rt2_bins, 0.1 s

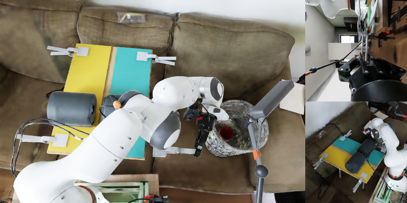R 188 -446 536, -93 35 -3, 3 -2 -100, 21. Camera 3 -204 1413, 43 -6 -90, -1 -100 6

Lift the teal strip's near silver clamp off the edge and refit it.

0 128 130 141 128 128 128 255
